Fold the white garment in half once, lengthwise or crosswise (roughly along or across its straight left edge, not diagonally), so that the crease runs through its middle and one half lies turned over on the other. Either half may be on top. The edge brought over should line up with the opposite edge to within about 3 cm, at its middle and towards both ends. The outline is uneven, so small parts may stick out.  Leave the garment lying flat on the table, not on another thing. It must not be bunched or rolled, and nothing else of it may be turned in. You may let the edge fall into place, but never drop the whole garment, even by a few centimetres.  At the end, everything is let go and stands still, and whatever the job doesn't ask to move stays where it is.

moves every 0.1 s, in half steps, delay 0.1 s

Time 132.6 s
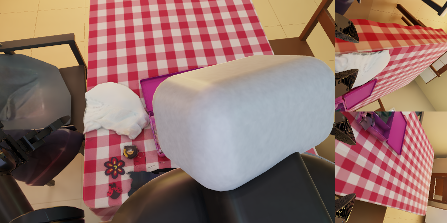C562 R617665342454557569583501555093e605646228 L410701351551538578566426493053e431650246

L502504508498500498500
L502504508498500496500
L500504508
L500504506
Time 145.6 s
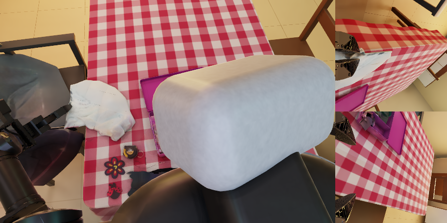C562 R617665342454557569583501555093e605646228 L410700364546541579573432493009e431649254

L544452494510504537492
L550454495510504537492
L550456495508504537492
L552464495506504536492
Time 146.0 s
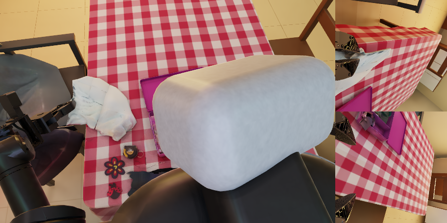C562 R617665342454557569583501555093e605646228 L417691363534548581589455489009e439654243

L552466495508504537492
L548474495506504528492
L544482496505502520492
L538486498505502520492e502498466
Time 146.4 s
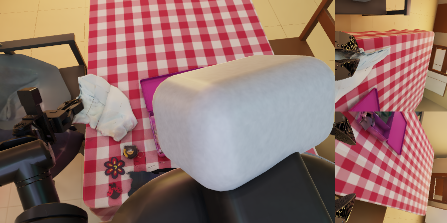C562 R617665342454557569583501555093e605646228 L425686361522552583597478488009e445656235

L534490498503504514492e492494469
L530494496503504516492
L532496496503502520492
L540496494503504520492
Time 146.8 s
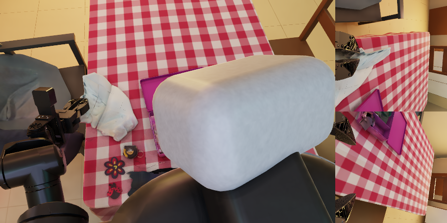C562 R617665342454557569583501555093e605646228 L430685361515553584599492488009e446656230

L536496496503504514492
L536500496501502514492
L536502496501502518492e487492477
L544504494503504520492e483490475
